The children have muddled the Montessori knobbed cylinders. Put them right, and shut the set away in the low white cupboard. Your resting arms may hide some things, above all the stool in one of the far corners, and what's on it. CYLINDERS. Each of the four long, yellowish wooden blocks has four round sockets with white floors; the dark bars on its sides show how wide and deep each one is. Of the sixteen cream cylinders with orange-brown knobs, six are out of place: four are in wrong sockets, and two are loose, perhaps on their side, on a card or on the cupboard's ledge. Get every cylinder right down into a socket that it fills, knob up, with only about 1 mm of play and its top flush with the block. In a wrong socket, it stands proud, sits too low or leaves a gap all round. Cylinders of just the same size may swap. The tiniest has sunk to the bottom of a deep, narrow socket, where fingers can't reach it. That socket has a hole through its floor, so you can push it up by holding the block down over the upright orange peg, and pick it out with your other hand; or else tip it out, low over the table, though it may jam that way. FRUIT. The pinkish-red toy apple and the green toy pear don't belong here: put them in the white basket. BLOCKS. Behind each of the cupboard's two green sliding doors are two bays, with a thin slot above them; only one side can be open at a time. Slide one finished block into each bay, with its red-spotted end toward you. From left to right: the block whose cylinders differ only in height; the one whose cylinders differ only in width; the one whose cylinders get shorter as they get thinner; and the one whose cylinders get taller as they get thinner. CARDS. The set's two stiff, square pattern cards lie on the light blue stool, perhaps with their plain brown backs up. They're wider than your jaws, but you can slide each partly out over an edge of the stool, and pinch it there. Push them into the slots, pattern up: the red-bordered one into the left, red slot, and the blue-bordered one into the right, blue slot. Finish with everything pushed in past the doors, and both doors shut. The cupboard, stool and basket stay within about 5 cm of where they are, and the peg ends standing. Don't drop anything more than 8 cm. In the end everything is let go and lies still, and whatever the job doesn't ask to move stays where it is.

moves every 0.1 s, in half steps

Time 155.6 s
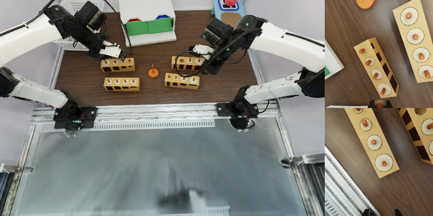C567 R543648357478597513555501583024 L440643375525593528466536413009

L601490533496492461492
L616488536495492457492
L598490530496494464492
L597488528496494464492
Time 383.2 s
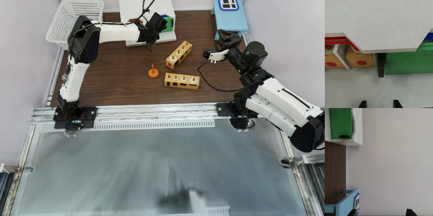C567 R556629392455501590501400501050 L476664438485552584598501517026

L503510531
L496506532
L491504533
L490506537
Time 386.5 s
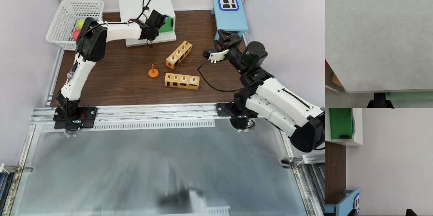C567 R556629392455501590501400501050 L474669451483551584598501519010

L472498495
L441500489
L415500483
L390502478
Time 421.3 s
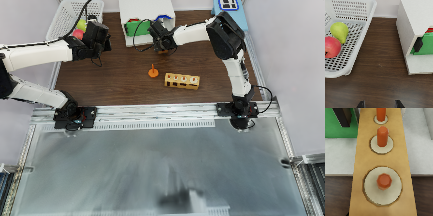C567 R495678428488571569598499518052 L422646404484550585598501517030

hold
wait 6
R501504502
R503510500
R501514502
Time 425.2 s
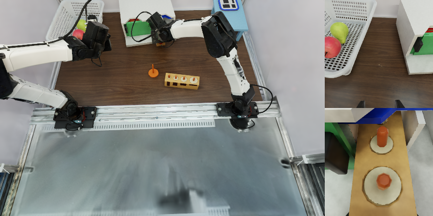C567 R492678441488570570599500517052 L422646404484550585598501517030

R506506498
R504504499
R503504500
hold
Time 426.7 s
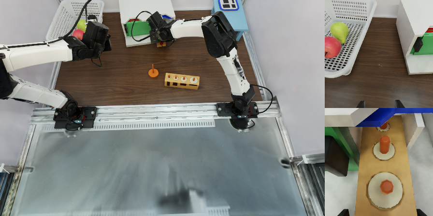C567 R492677442487570571599501517068 L422646404484550585598501517030

R511464460
R516468432
R522470414
R518478412
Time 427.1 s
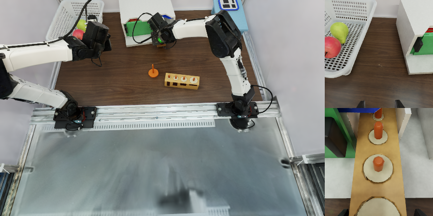C567 R495675434489572569598498518068 L422646404484550585598501517030

R511492423
R511500441502502506500
R516504450502504506500
R512498458502504506500
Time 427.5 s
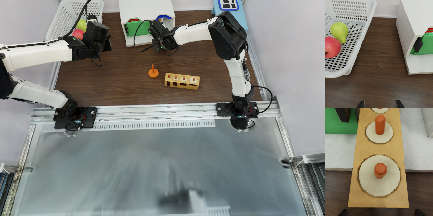C567 R497678425489573568598497519068 L422646404484550585598501517030

R502494477504504507500
R498492491505504509500
R500498500505504506500
R501506502504502505500
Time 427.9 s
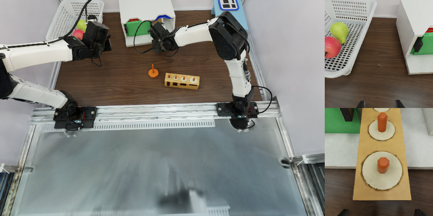C567 R496677425488571569598499518068 L422646404484550585598501517030

R505512503
R505520503
R507522499
R507526496
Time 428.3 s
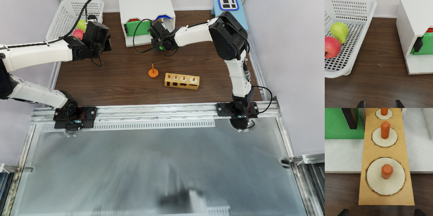C567 R494676426486570570598502518068 L422646404484550585598501517030

R510528494
R510528494496502495500
R512528493496502495500
R512528493496502495500
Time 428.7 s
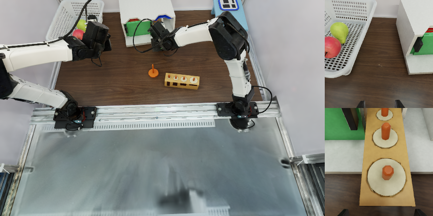C567 R494676426486569570598502518068 L422646404484550585598501517030

R512528493496502495500
R510524494
R507516496
R503504500
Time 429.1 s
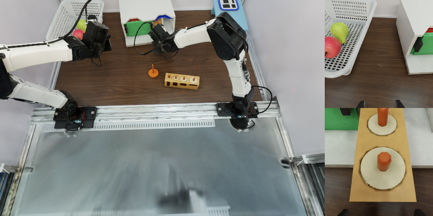C567 R496680425488571569598499518068 L422646404484550585598501517030

hold
R500496503
R500496503
R498496501
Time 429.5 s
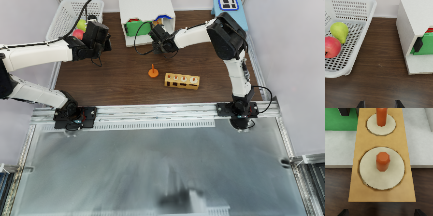C567 R496680425488571569598500517068 L422646404484550585598501517030

hold
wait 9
R500498500500500500460
R500498500500500500460
R500496500500500500460
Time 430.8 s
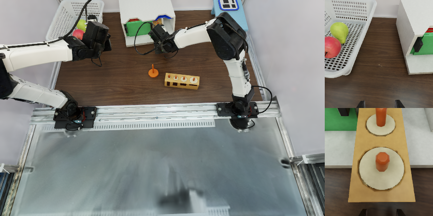C567 R496680425488571569598500517027 L422646404484550585598501517030

R500496500500500500480
R500498500500500500485
R500498500500500500495
hold
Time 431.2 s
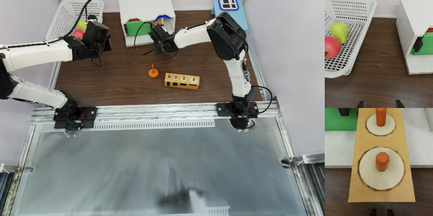C567 R496680425488571569598500517009 L422646404484550585598501517030

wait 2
R497498513
R495496525
R492496546
R489502561
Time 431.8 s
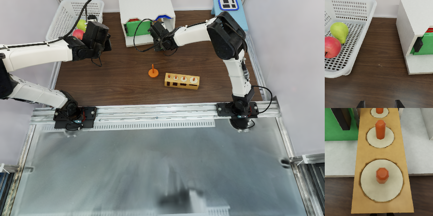C567 R495678429488570570599501516009 L422646404484550585598501517030

R490510569
R488512573497494497500
R488510576497494497500
R486508574497492497500
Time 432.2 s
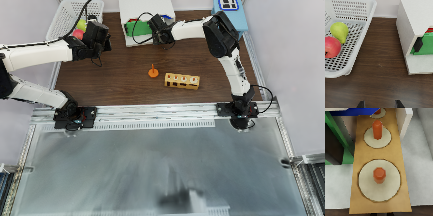C567 R493678440489569571599501514009 L422646404484550585598501517030

R484508574495492497500
R484508574495492497500
R484508574495492497500
R485510570495492497500
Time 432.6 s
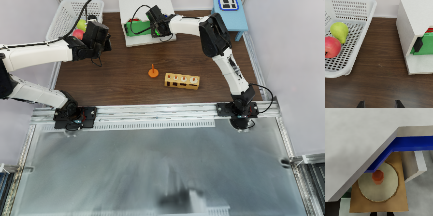C567 R491676453489569571599501514009 L422646404484550585598501517030

R489514564495492497500
R489514559495492497500
R494518536493492495500
R497520518493492495500
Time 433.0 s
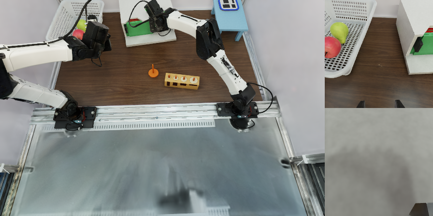C567 R489676459490571570599499514009 L422646404484550585598501517030

R497520518498492501500
R497518518501494504500
R502506490501494504500
R506496464501496504500
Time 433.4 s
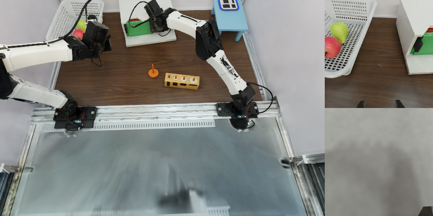C567 R491679458491573568599498515009 L422646404484550585598501517030

R508490462501496504500
R498432444508494509500
R493404430509494511500
R492398416509496511500
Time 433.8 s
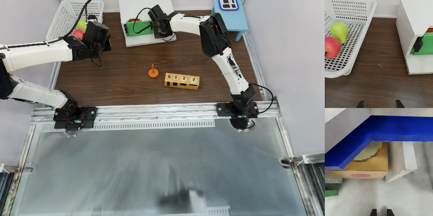C567 R496678450493575566599495516009 L422646404484550585598501517030

R483388420510496512500
R483412452512498514500
R492450475508500509500
R498482491504500505500
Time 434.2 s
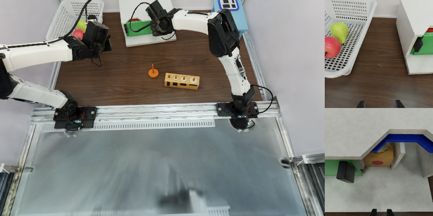C567 R493666442489572569598499517009 L422646404484550585598501517030

R498494494
R498494494
R498494494
R498492494
R497488497
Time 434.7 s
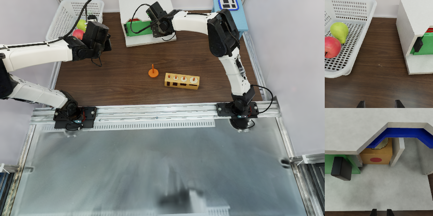C567 R494668442489572568598498517009 L422646404484550585598501517030

R497482500
R497482503
R498486501
R498494501
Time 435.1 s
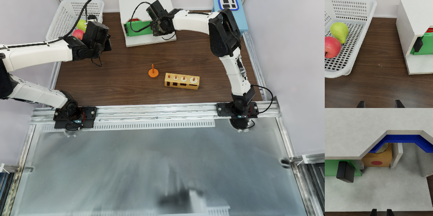C567 R493665442488571570598500517009 L422646404484550585598501517030

hold
R499504498
R500504497
R499504498
R499504498
R502504499
R502504499
R499504498
R499504498
R500504500
R500504500
R500504500
hold
R511496475496490498500
R521486454492478496500
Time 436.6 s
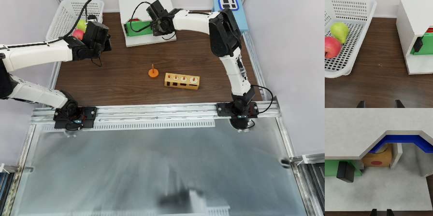C567 R495666441488572569598499518009 L422646404484550585598501517030

R532478429489466493500
R531456422490456498500
R517452436494458500500
R516462435496454501505
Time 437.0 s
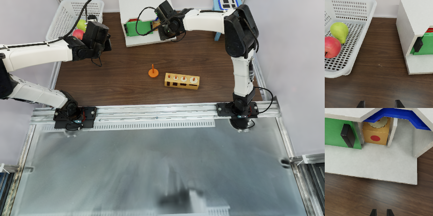C567 R501661429481576562595497532009 L422646404484550585598501517030

R515478430494452500505
R519496432492456496500
R520492431492454499521
R520486431493452501521
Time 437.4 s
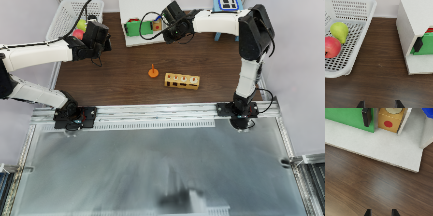C567 R505659419471579554587497549026 L422646404484550585598501517030

R523494437494456500514
R524496433496454501522
R525500427497452503521
R524506433494456502514
